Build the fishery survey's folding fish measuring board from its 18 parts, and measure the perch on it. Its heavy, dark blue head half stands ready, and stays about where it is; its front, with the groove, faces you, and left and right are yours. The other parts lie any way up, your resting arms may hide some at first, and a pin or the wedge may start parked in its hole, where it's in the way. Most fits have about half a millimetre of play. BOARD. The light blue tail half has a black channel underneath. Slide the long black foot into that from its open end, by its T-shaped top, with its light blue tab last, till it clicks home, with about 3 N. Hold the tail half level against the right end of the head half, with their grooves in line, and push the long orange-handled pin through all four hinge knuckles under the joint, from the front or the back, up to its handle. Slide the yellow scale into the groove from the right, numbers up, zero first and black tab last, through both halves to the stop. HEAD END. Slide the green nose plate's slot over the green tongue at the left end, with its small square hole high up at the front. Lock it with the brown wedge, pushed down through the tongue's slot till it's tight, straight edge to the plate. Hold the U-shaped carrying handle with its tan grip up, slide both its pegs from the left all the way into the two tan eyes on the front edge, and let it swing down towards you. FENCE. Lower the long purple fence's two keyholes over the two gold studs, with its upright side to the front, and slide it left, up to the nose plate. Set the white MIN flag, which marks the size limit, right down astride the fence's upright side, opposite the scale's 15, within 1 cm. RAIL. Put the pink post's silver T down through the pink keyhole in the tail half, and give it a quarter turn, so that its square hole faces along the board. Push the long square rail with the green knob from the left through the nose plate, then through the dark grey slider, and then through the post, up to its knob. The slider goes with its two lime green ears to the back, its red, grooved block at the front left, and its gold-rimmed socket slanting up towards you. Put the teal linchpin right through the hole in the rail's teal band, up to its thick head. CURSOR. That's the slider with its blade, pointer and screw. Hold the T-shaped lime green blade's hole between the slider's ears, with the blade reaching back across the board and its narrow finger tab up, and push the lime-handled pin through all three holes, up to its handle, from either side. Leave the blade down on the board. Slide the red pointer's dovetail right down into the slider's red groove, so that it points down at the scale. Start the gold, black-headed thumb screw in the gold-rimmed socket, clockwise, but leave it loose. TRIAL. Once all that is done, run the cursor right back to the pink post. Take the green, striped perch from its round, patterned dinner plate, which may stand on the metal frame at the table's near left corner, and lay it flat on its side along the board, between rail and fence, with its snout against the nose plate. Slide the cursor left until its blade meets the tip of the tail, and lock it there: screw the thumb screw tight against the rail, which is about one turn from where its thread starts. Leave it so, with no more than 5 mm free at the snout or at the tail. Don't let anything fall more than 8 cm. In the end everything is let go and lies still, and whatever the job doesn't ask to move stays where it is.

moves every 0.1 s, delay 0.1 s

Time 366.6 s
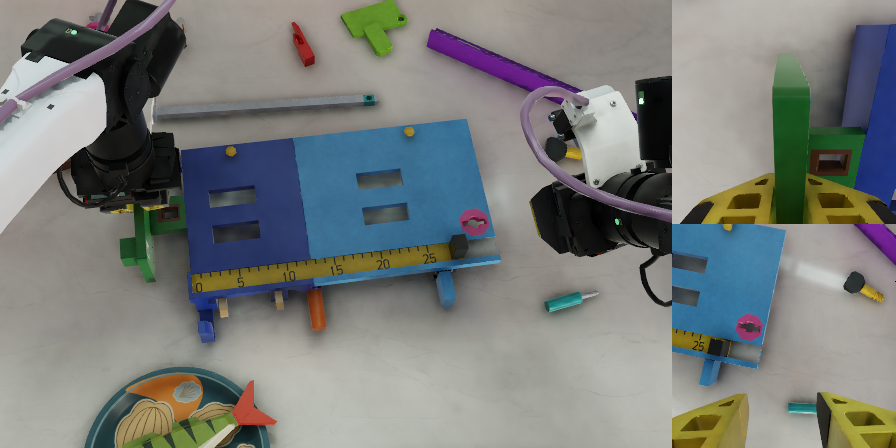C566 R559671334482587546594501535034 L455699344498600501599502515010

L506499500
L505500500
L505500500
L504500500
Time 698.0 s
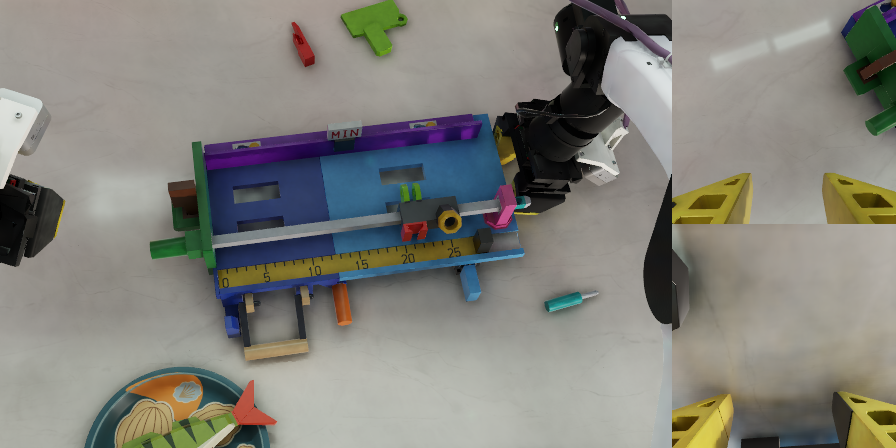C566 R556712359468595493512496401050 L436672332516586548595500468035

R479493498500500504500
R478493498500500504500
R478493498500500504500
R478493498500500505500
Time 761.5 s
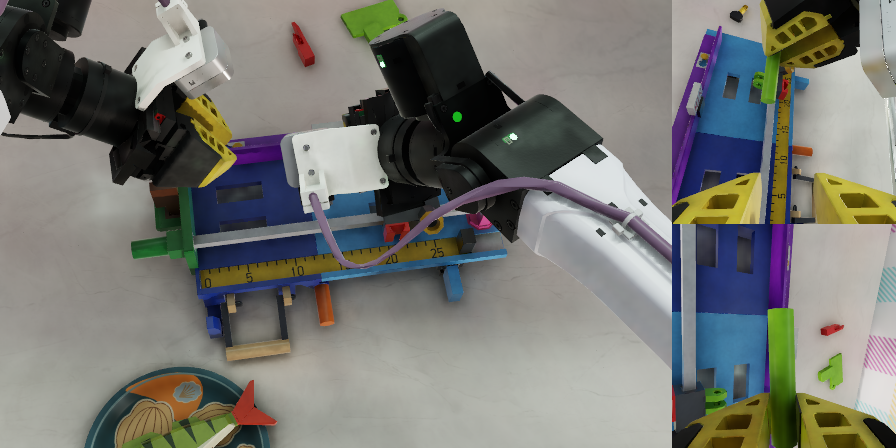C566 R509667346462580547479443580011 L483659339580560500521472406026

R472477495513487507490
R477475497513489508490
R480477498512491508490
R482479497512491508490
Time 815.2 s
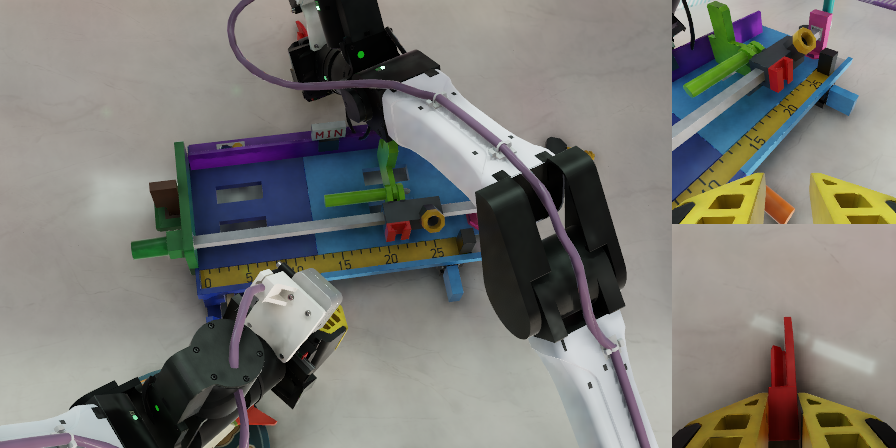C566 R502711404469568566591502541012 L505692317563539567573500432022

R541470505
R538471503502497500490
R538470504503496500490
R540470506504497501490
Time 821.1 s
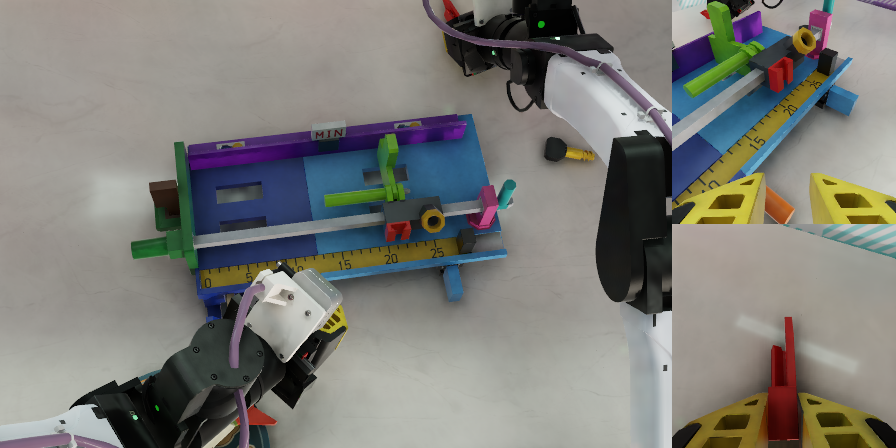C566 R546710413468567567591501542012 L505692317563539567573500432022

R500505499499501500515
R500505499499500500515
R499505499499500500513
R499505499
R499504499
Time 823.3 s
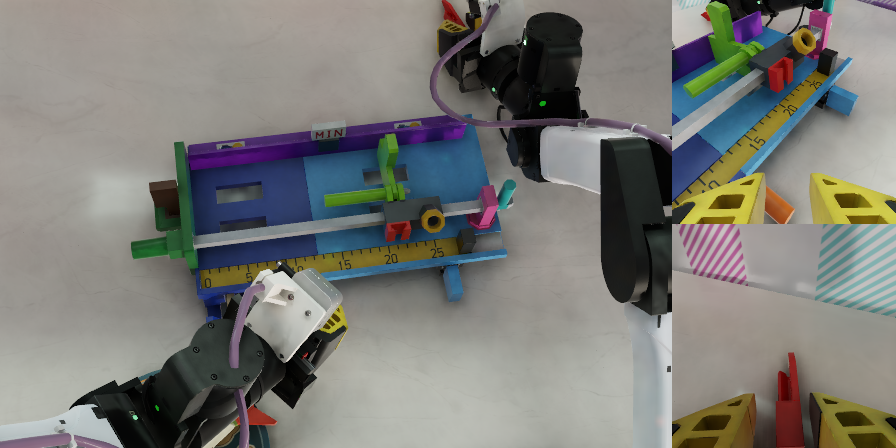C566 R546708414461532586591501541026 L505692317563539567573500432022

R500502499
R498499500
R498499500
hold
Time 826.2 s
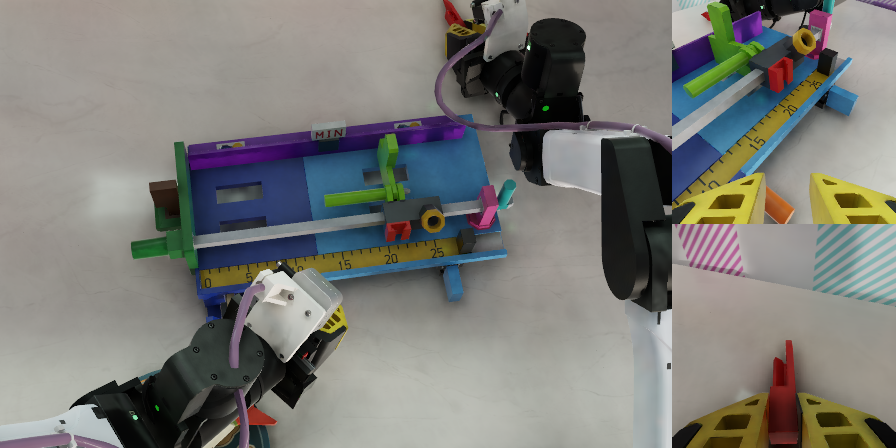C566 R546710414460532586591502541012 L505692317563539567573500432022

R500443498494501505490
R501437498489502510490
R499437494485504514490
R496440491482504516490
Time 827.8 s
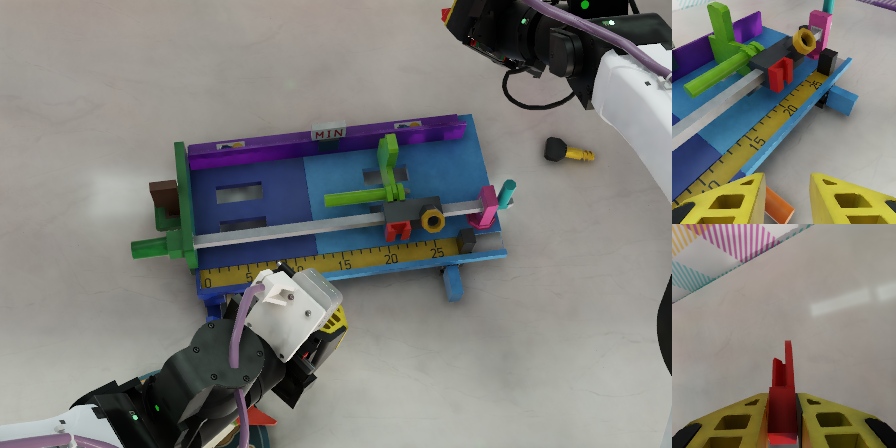C566 R540679390457568559581558492012 L505692317563539567573500432022

R485457444477512512490
R486459443477513511490
R488462443477513509490
R489465441477514508490
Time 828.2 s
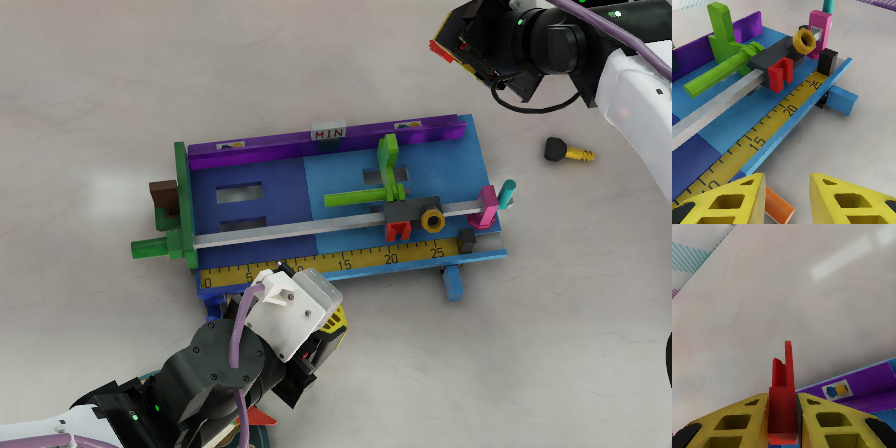C566 R535674377456576548572562469012 L505692317563539567573500432022

R491468441477515507490
R492469442477516506490
R493472443477517505490
R494474444477517504490
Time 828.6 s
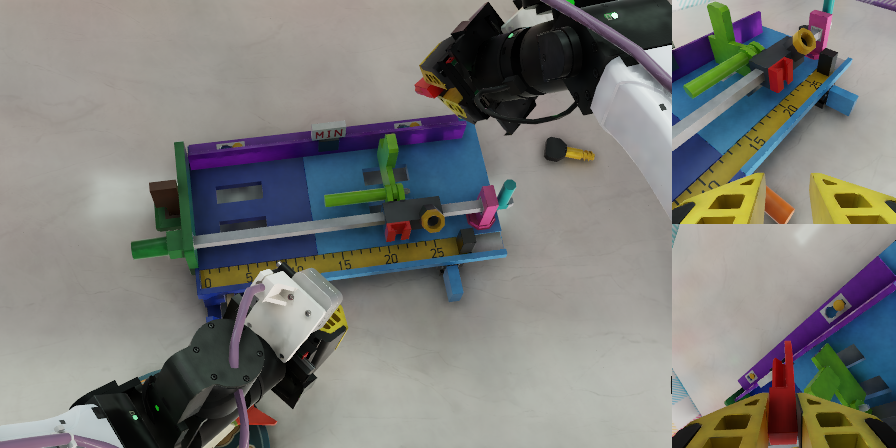C566 R530670363455582535562557446012 L505692317563539567573500432022

R496478445477518502490
R497480446477518501490
R499483449478518500490
R500484450478519500490
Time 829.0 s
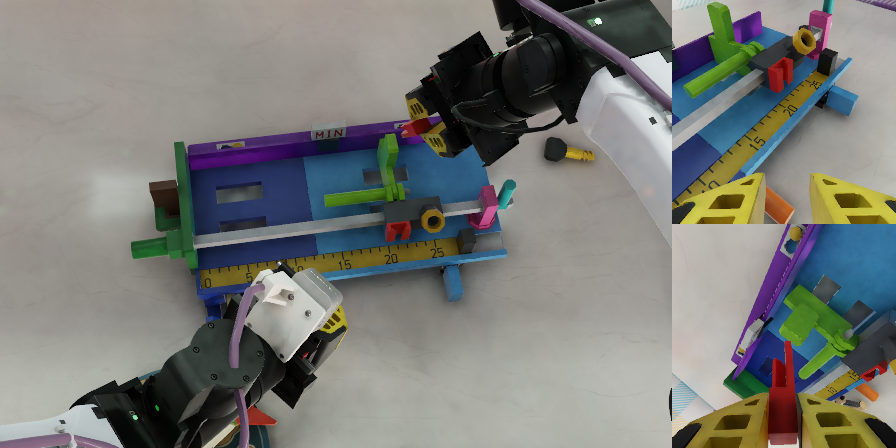C566 R526670351457588523550544426012 L505692317563539567573500432022

R502487454478519499490
R502490456478519498490
R503495460478519496490
R504499463477519495490
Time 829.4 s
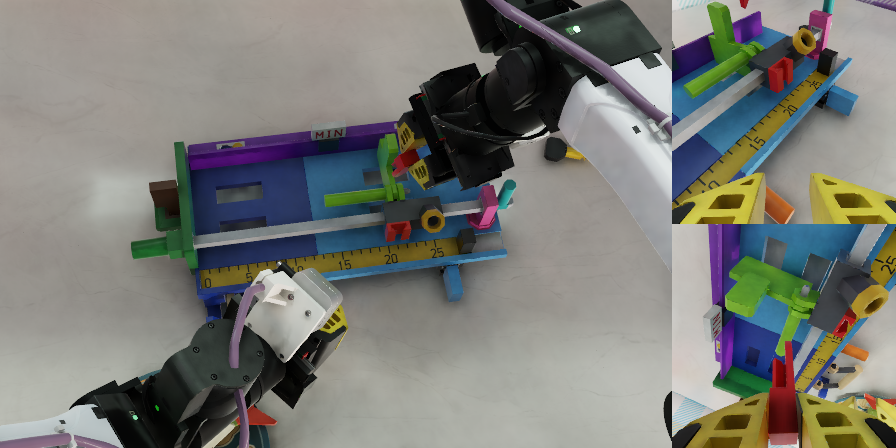C566 R523672343460591512536527411012 L505692317563539567573500432022

R506506469477519494490
R507513474476519493490
R507512478480514493490
R507512480486509494490
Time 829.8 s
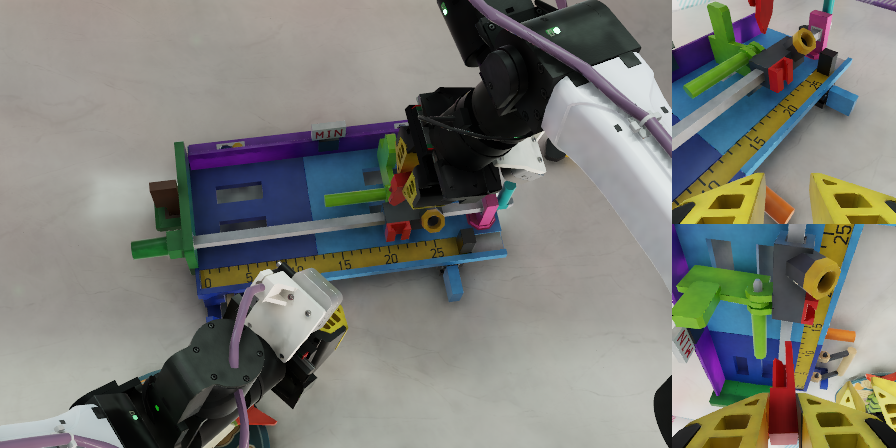C566 R523675339463593503520510403012 L505692317563539567573500432022

R507506482491504496490
R507506484493502496490
R507508485494501497490
R507507487495500497490
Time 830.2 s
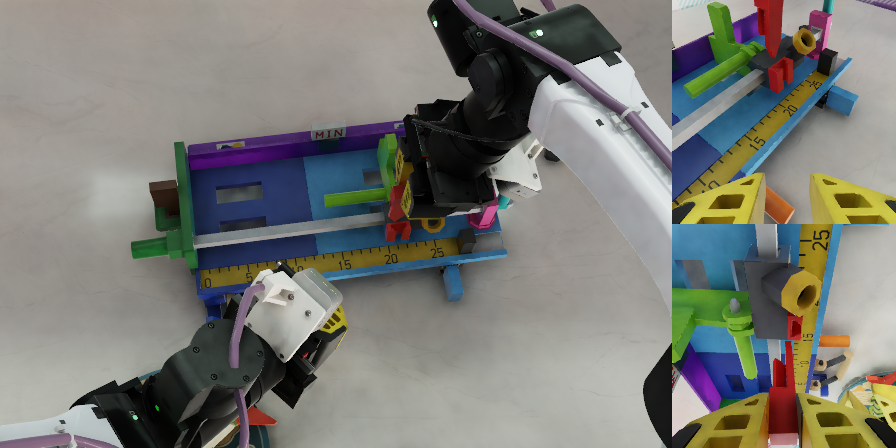C566 R523679338465594499514504401012 L505692317563539567573500432022

R506507488496500497490
R506506489496500497490
R506507489496500497490
R507509489496500497490
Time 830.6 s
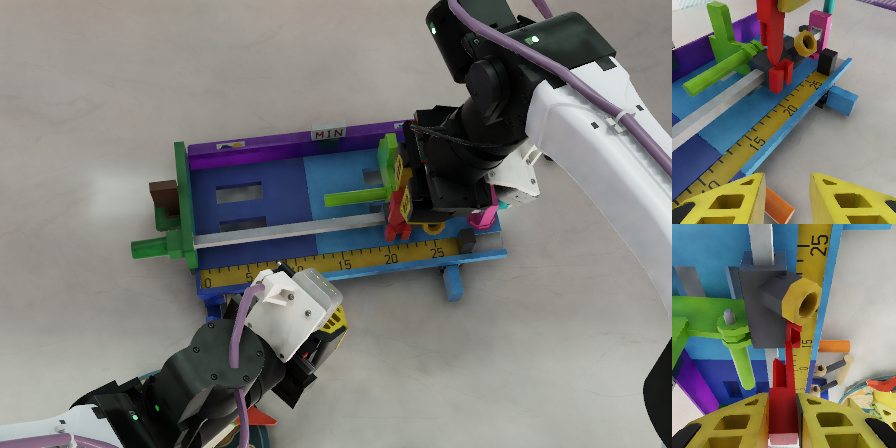C566 R523681337465594498514503401012 L505692317563539567573500432022

R507509489496500497490
R507508489496500497490
R507508490496500497490
R507508490495500497490
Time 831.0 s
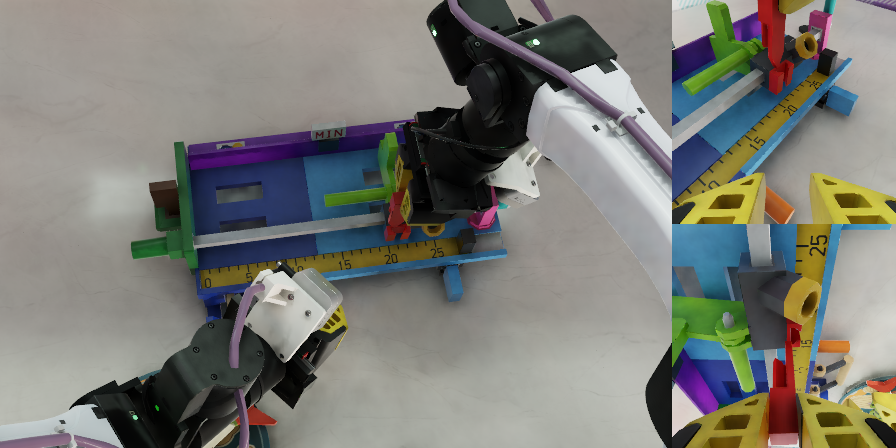C566 R523681337465594498514504401012 L505692317563539567573500432022

R507508490495500497490
R507508490495500497490
R507508490495500497490
R507508490495500497490
R507508490495500497490
R507508490495500497490
R507508490495500497490
R507508490495500497490
R507508490495500497490
R506505491495500497490
R505501492496500497490
R504498492496500497490
R503494493496500497490
R505494492496500497490
R507493490496500497490
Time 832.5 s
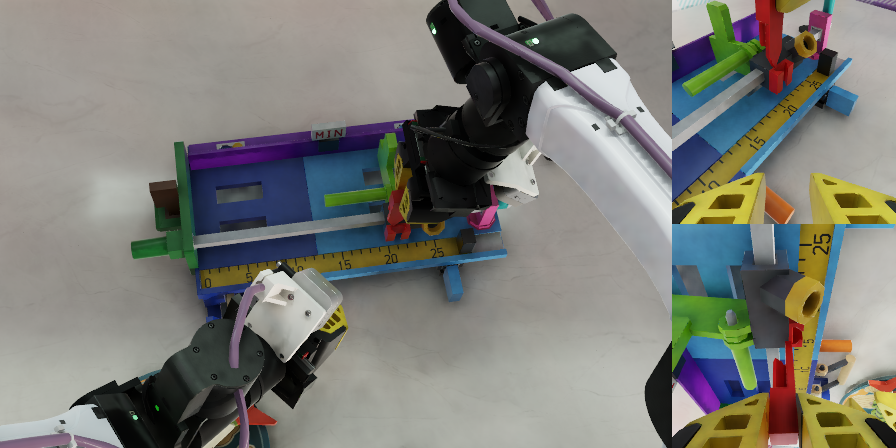C566 R523681338465594499514504401012 L505692317563539567573500432022

R508494487495500496490
R508494487495500496490
R508494487496500497490
R508494487495500497490
R508494487495500496490
R508494487495500497490
R507495488496500497490
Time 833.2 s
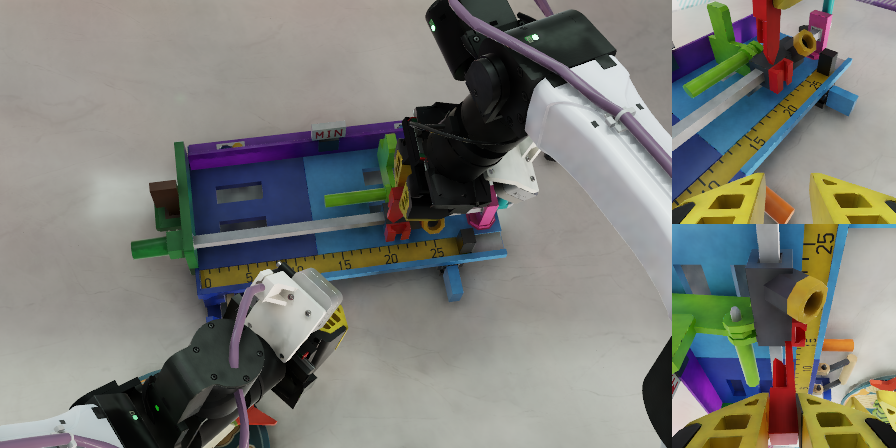C566 R523680338465594499514504401012 L505692317563539567573500432022

R506497488496500498490
R504497491497500498490
R502497494
R501496498
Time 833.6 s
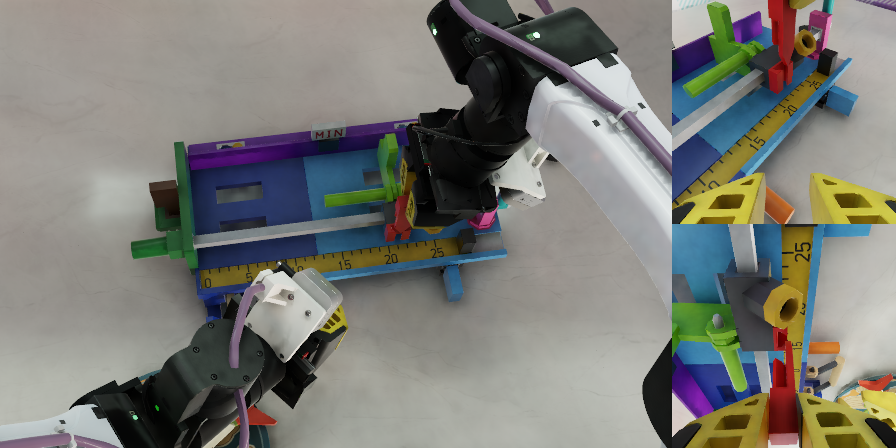C566 R524680335468595495514499401012 L505692317563539567573500432022

R500496500
R499496501
R499497501
R499497501
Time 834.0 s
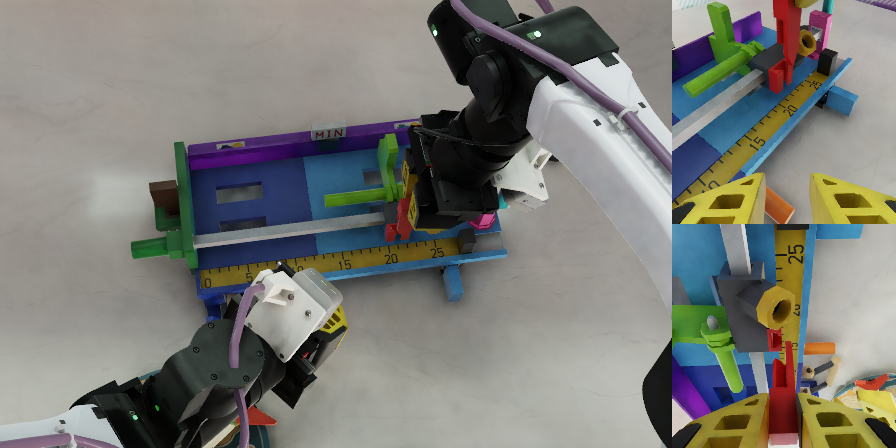C566 R525680335468595494514499401012 L505692317563539567573500432022

R499497501
R499498501
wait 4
R499500499
R497503498
R497505498
R497509498
R498512499
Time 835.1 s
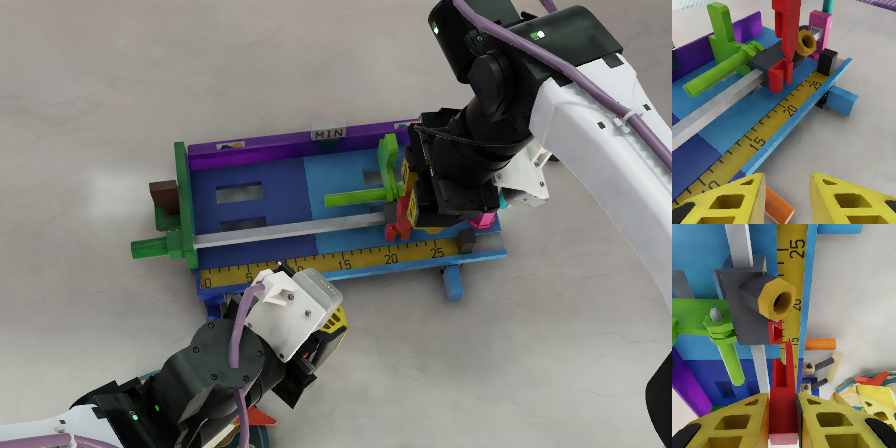C566 R524679335468595496514500401012 L505692317563539567573500432022

R498514500
R498514501
R498515501
R498515501
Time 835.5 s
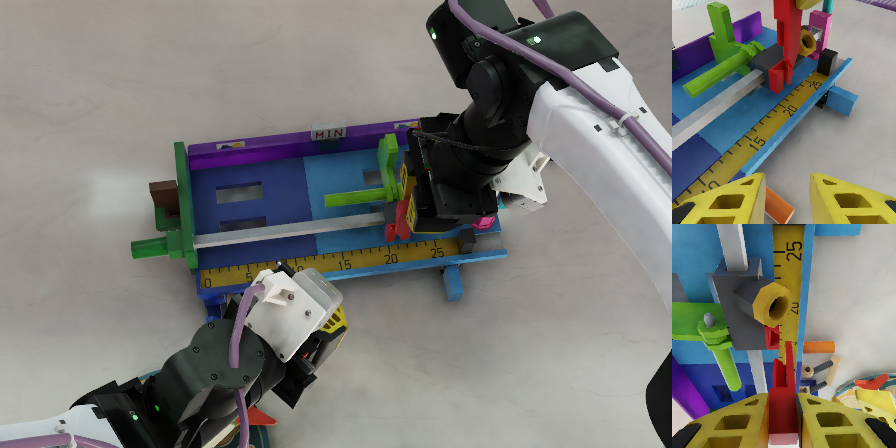C566 R524680334468595495514499401012 L505692317563539567573500432022

R498514501
R498512502
R498510501
R498509501
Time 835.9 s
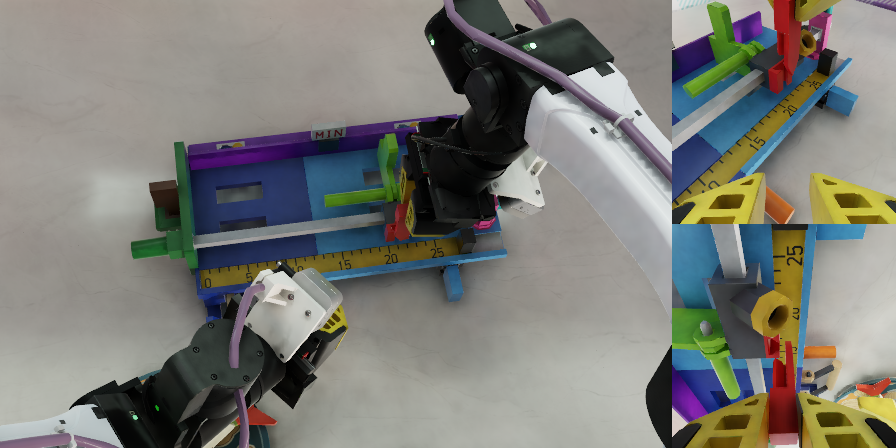C566 R524682334468595495514500401012 L505692317563539567573500432022

R498509501
R498509500
R498509500
R499507500
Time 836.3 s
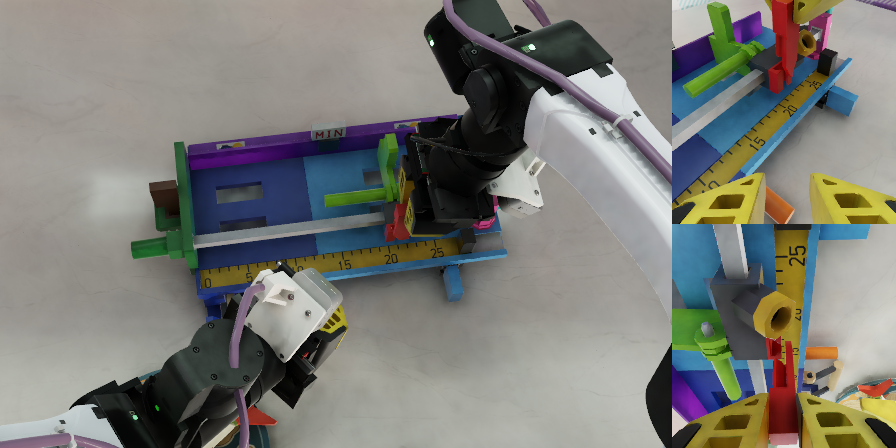C566 R524683334468595495514500401012 L505692317563539567573500432022

R499504501
R499502501
R500502500
hold
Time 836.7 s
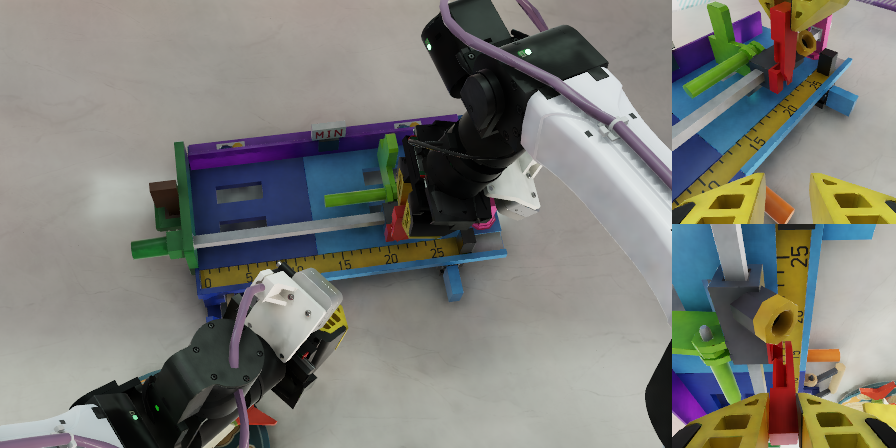C566 R524684335468595496514500401012 L505692317563539567573500432022

R500502499
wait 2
R502502501
R504503503
R504505503
R504506503
R504506502
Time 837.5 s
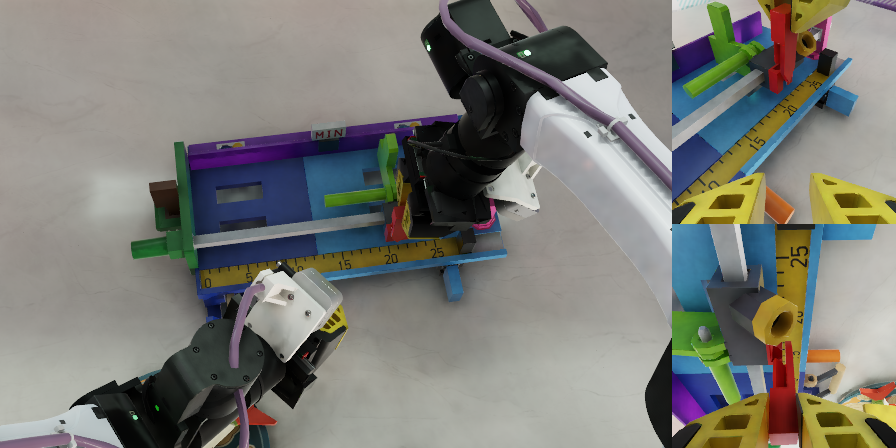C566 R524684335468595496514500401012 L505692317563539567573500432022

R503505502
R503504503
R503504503
R504504503
R502503502
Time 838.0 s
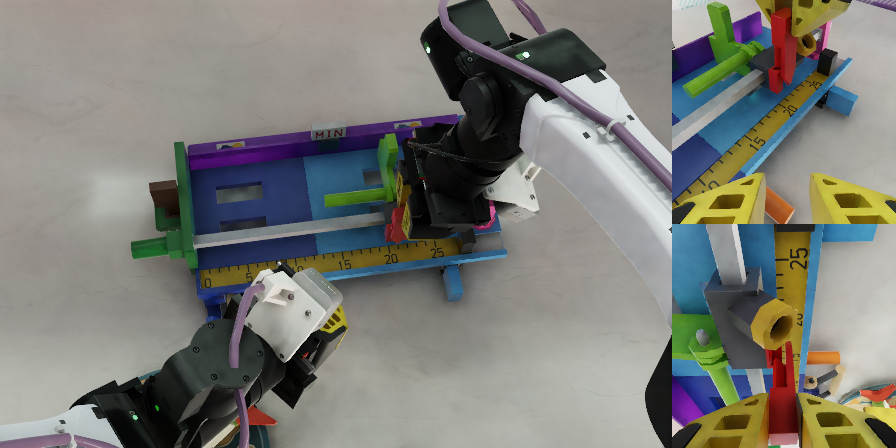C566 R524685335468595496514500401012 L505692317563539567573500432022

R502503501
R502503501
R502503501
R501503501
R501503501
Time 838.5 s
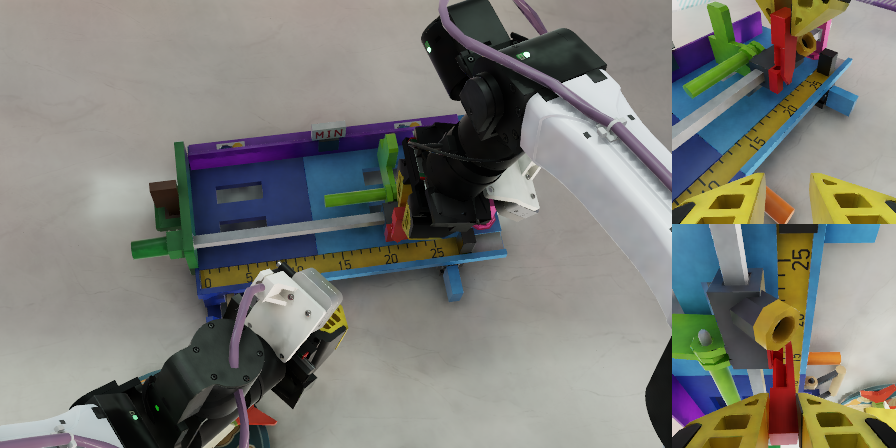C566 R524685335468595496514501401012 L505692317563539567573500432022

R500503500
R500502500
hold
hold
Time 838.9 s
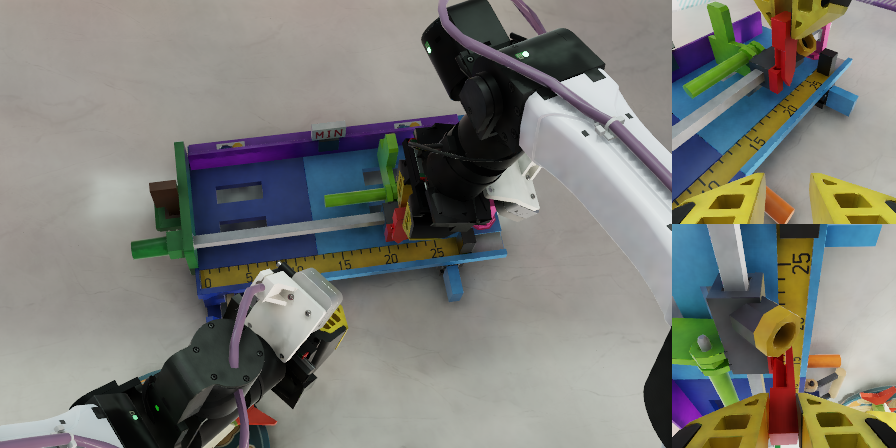C566 R524686335468595495514500401012 L505692317563539567573500432022

hold
R500502501
R501504501
R501505501
R501506500
R500506500
R500507500
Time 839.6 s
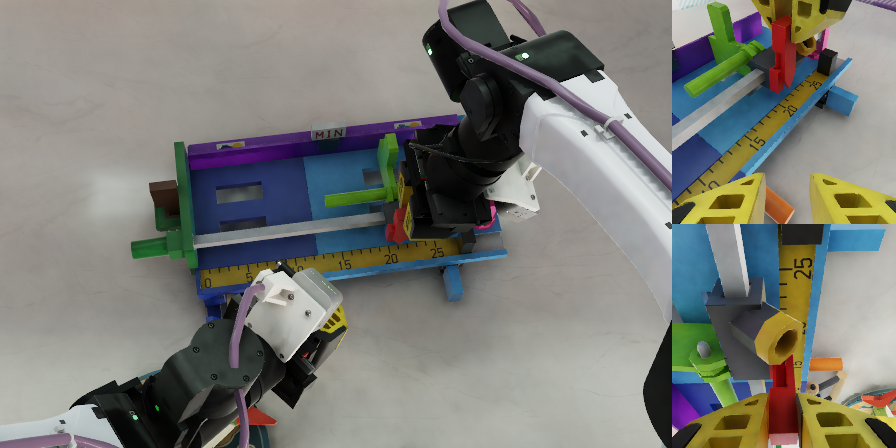C566 R524687335468595495514500401012 L505692317563539567573500432022

R500505500
R500503500
hold
hold
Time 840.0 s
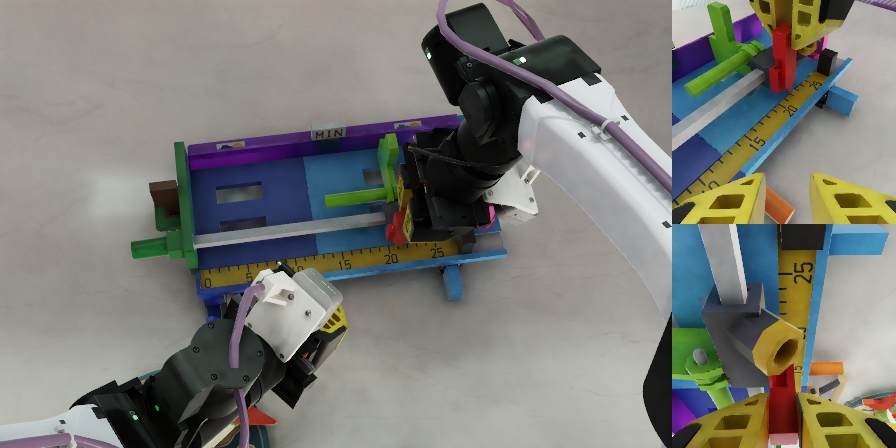C566 R524688335468595495514500401012 L505692317563539567573500432022

hold
R499503500
R499505500
R500506500
R500507500
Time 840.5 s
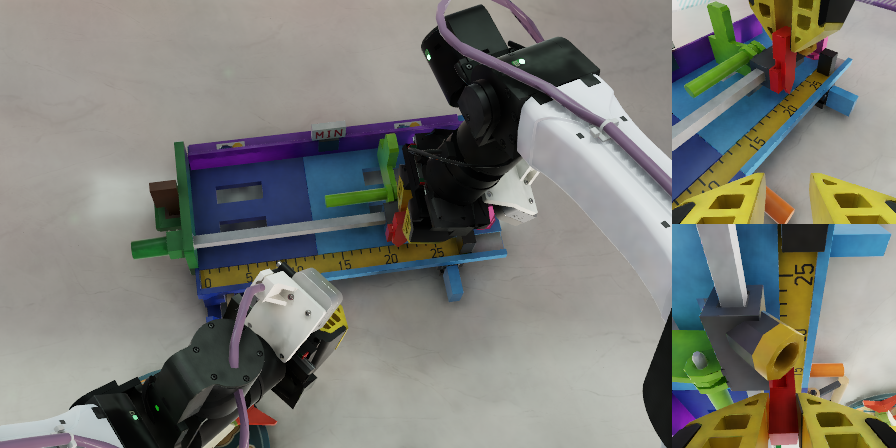C566 R524689335468595495514500401012 L505692317563539567573500432022

R499507500
R499507501
R499505501
R499503500
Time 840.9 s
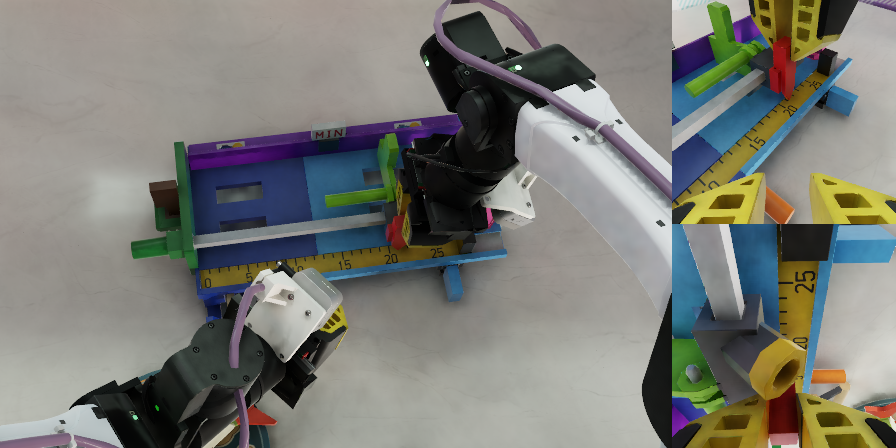C566 R524691335468595495514500401012 L505692317563539567573500432022

hold
hold
R500501500500500500514
R500501500500500500510
R500501500500500500508
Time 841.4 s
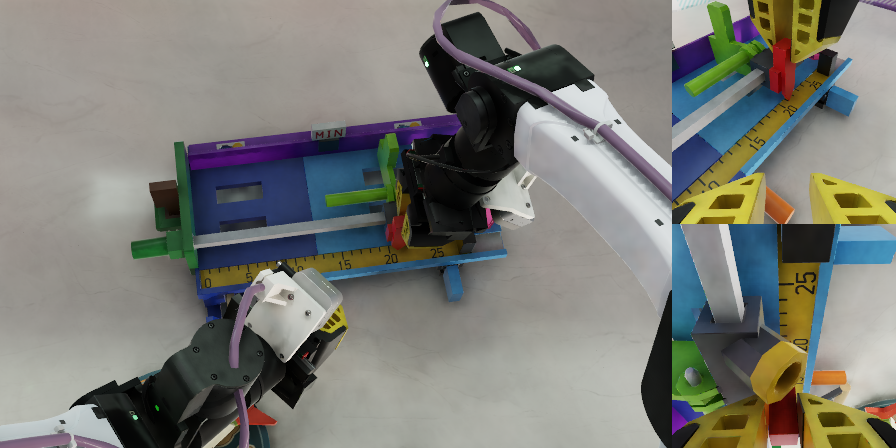C566 R524691335468595495514500401018 L505692317563539567573500432022

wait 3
R501494500
R503489500
R505480500
R506472500
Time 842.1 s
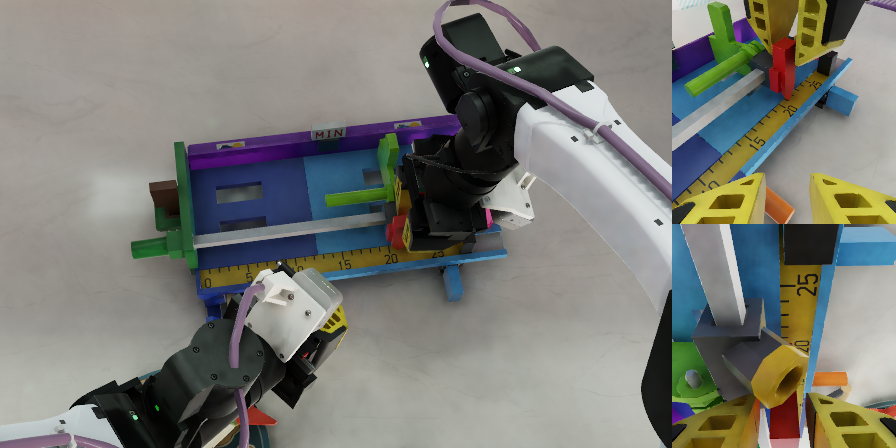C566 R525691336468595495514500401022 L505692317563539567573500432022

R507466499
R508465496
R509461505501501499524
R510456516502502498524
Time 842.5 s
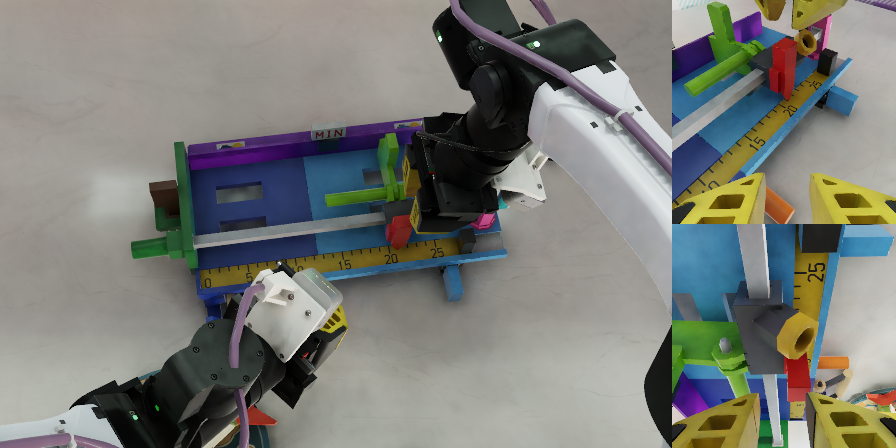C566 R526683338467594497514502401028 L505692317563539567573500432022

R514463527503505497512
R520477530502506495500
R526490527500507493500
R521495514499505494500
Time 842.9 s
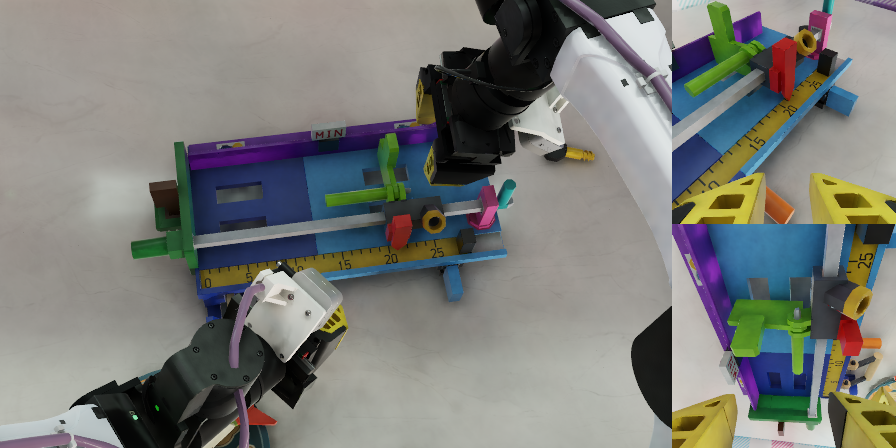C566 R528673350467594506508510401045 L505692317563539567573500432022

R522497515500505494500
R524498518500506493500
R528499529502507493500
R524500521501506494500
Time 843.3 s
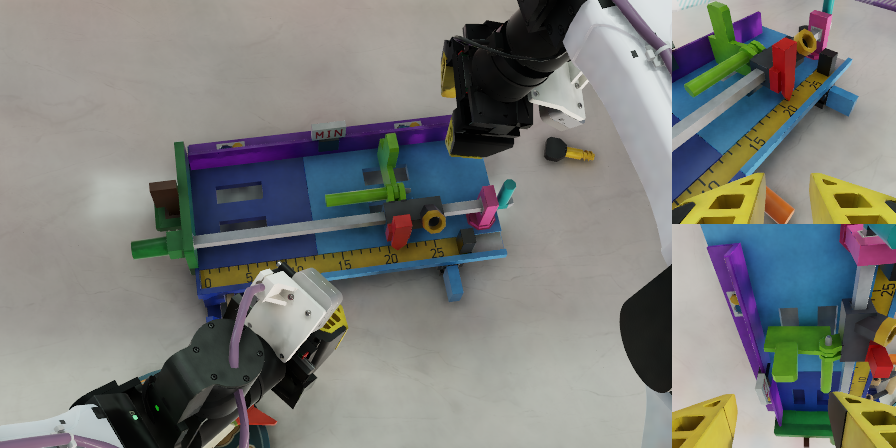C566 R534673358472595510502511401045 L505692317563539567573500432022

R526503516500506493500
R528504515500506493500
R532506522501508492500
R527505516500506493500
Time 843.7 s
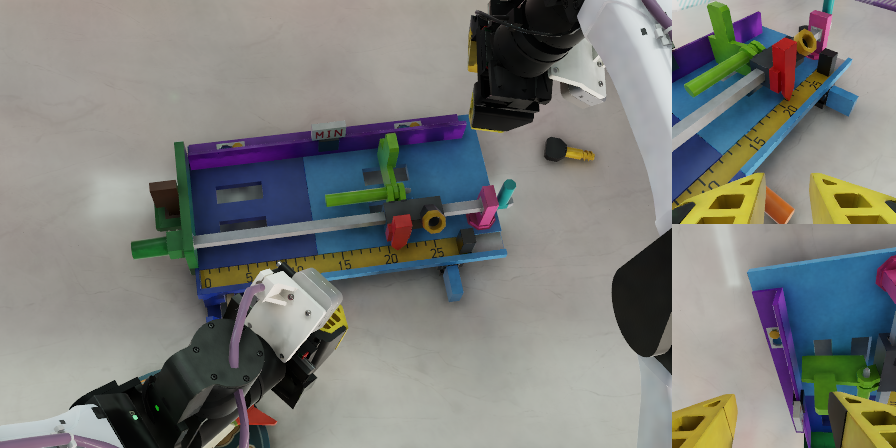C566 R542675366477596514496513401045 L505692317563539567573500432022

R529509514499507493500
R530511512499507493500
R535513515499508492500
R528509512499506493500
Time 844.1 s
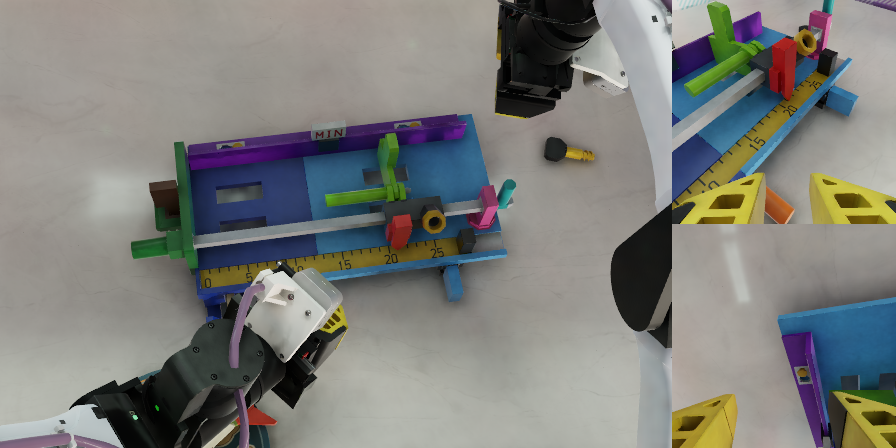C566 R550679372483597515490514401045 L505692317563539567573500432022

R529512510499506493500
R530516505497506493500
R532519505497507493500
R535528503494507492500
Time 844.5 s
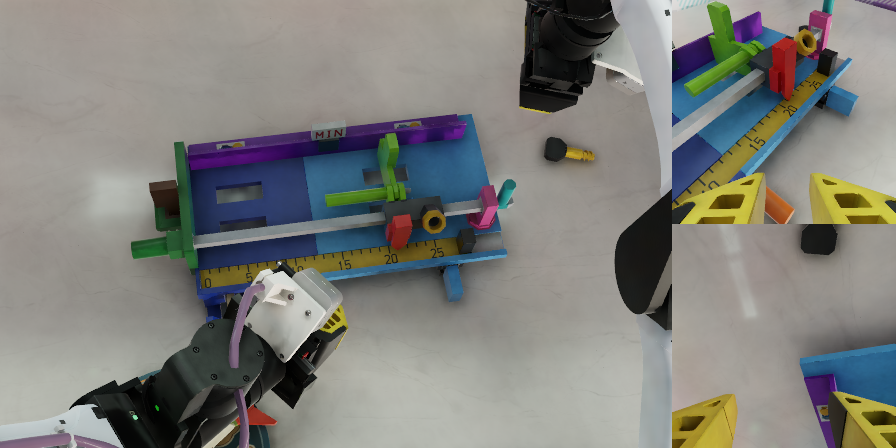C566 R559684376489598516484514402045 L505692317563539567573500432022

R532531501493507493500
R526528499494505493500
R518523494495504495500
R513518493496503495500
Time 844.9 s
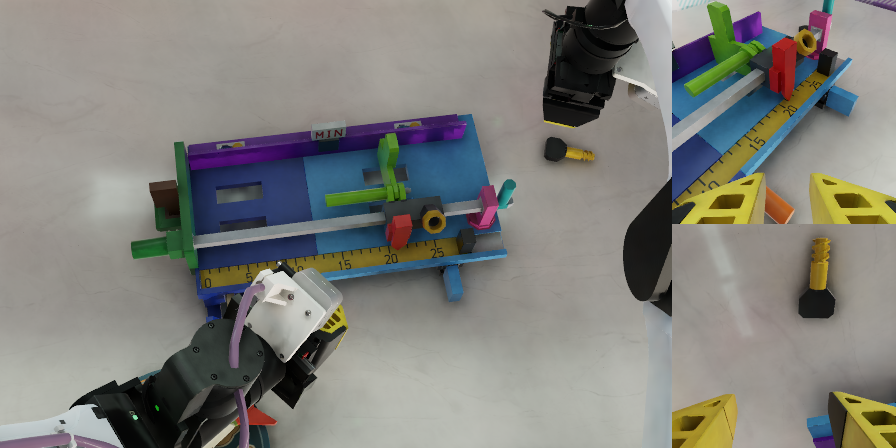C566 R568693376495599509479507403045 L505692317563539567573500432022

R510513493497502496500
R509503497499502496500
R508498499500502497500
R508497498500502497500
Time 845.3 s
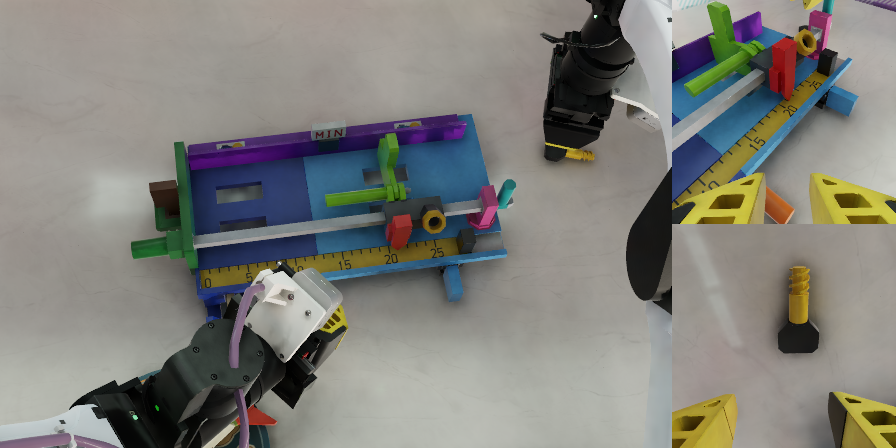C566 R570700373497600502478502402045 L505692317563539567573500432022

R507499496500502497500
R506501493499502497500
R505499493499501498500
R505493496501501498500
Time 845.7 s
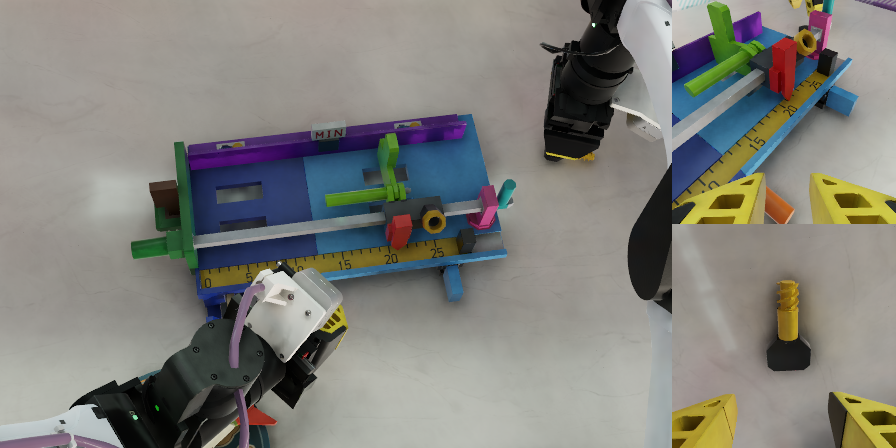C566 R571703371497600499477498403045 L505692317563539567573500432022

R505488499502501498500
R505486500503501498500
R504484501503501498500
R504484501503501498500
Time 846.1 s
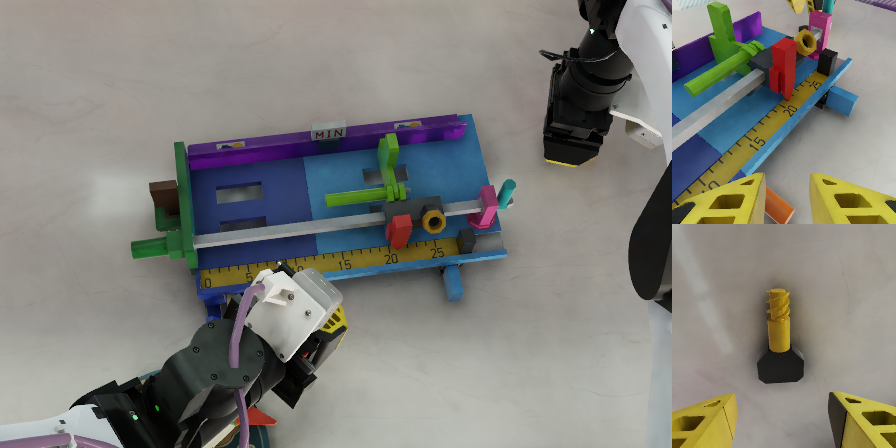C566 R571705370498600497477497403045 L505692317563539567573500432022

R504484501503501498500
R504484501503501498500
R504485501503501498500
R503485501503501498500
R502486501
R500491500
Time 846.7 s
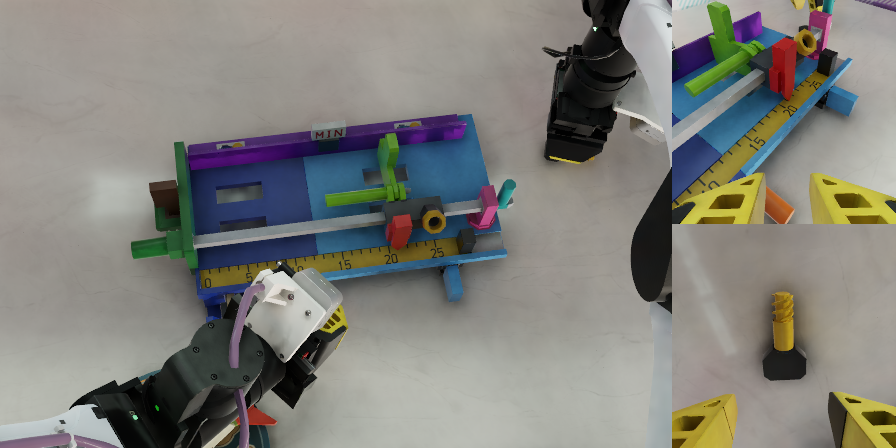C566 R572703371499600499477499403045 L505692317563539567573500432022

R500498499
R499501498
R499501498
R499501498
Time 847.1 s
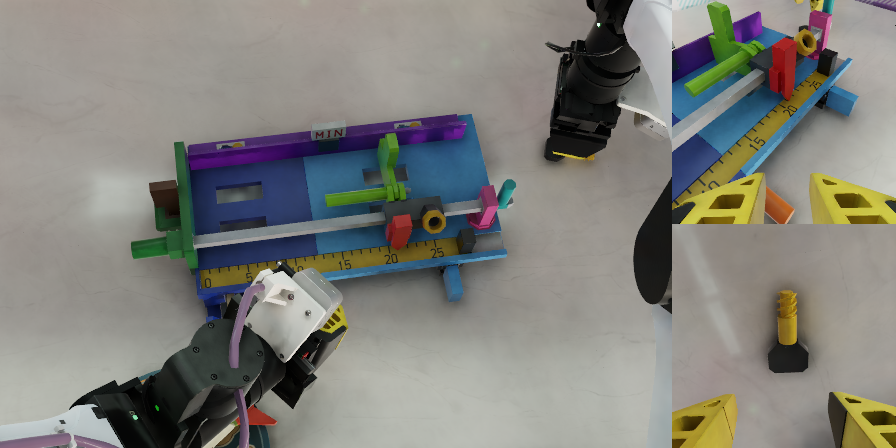C566 R572701371500600501477501403045 L505692317563539567573500432022

R499501498
R499501498
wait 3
R498506499500499501500
R497511500
R496517500500498502500
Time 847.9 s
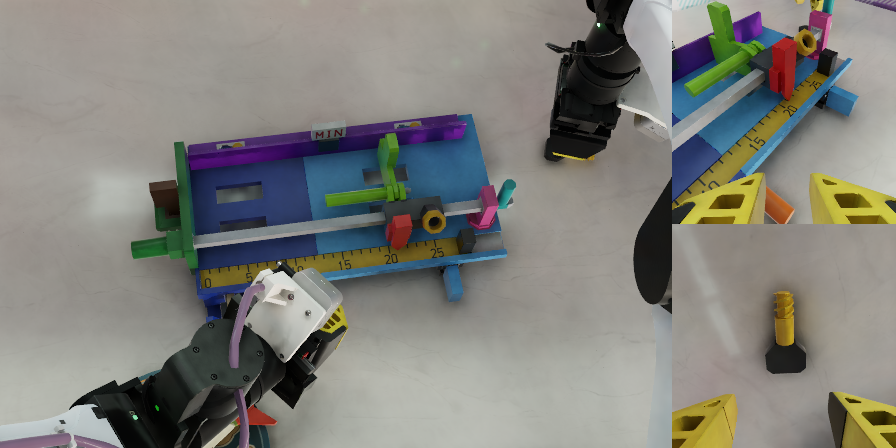C566 R572701370500600499476499403045 L505692317563539567573500432022

R495518503502497502500
R494519507503497502500
R494518508504497502500
R495512510505497502500
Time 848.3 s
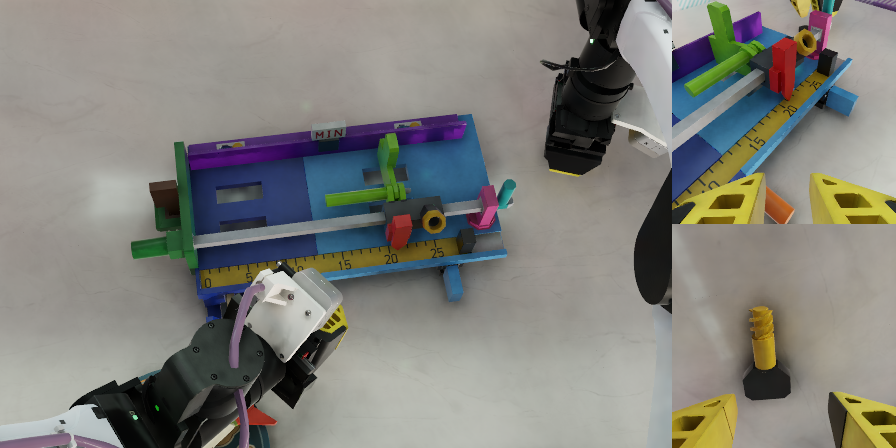C566 R572707368500600496476496403045 L505692317563539567573500432022

R495513509504497502500
R495512509504497502500
R496513508504497502500
R496513506503497502500
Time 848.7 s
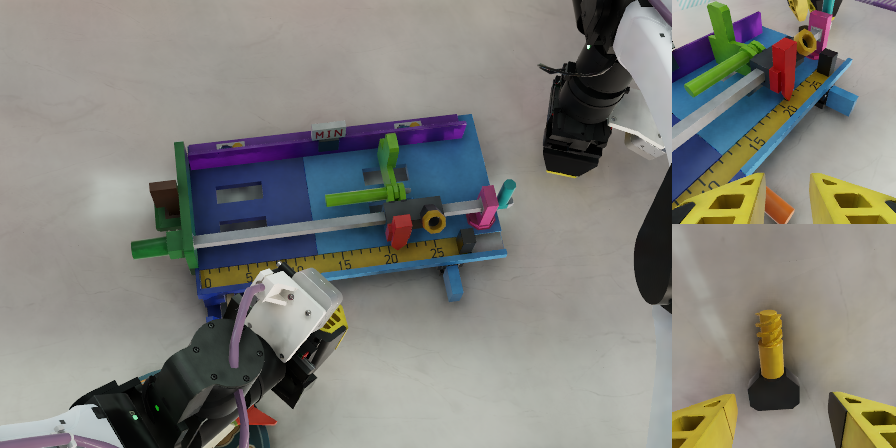C566 R572709369500600497476497403045 L505692317563539567573500432022

R496513507503497502500
R495513508503497502500
R495514507503497502500
R495514505502497502500
